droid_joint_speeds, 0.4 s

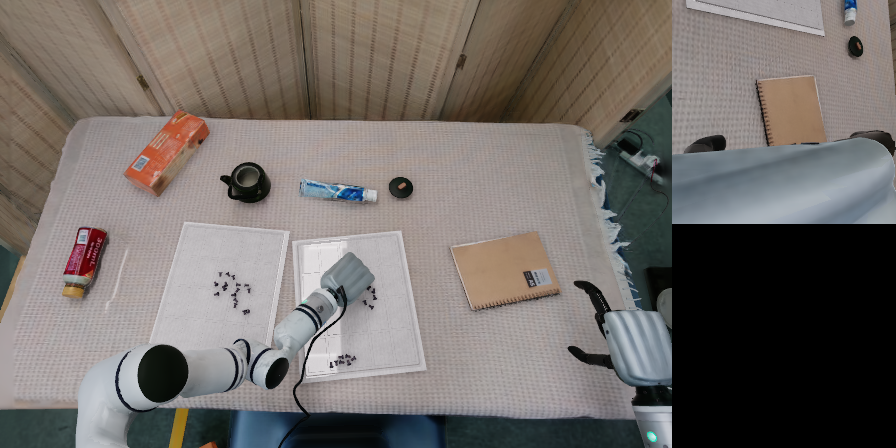R joints 2 -67 5 -88 -88 86 -5, 332 -424 196, 49 42 -77, 85 -5 52, 103, tips -17 69 145, -20 159 147, -29 79 93, -42 84 75, -56 85 63. L joints -83 -110 0 -62 33 41 42, 439 -46 10, -10 -14 -98, 71 -71 3, 7, tips 5 100 110, 25 112 140, 24 81 82, 39 86 72, 57 83 68. Camera 208 -20 875, 42 1 -91, -2 -100 -2

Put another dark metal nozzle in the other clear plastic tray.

[0.00, 0.00, 0.00, 0.00, 0.00, 0.00, 0.00, 0.00, 0.000, 0.000, 0.000, 0.000, 0.000, 0.000, 0.000, 0.000, 0.000, 0.000, 0.000, 0.000, 0.000, 0.000, 0.000, 0.02, 0.49, -0.02, -0.62, -0.09, 0.10, 0.06, 0.77, 0.002, -0.003, 0.008, 0.001, 0.012, 0.005, 0.000, 0.000, 0.000, 0.000, 0.000, 0.000, 0.000, 0.000, 0.000]
